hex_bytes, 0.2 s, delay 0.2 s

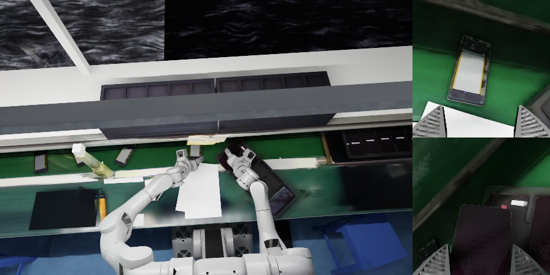R 129 1407 519, -13 77 62, 75 49 -45, 75. L -83 1451 503, 22 83 52, 95 -31 9, 90. Camera 1540, -1 91 40, 100 1 0

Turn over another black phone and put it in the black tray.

81582A8F46A689980C7778627ED9008C084D9173E5
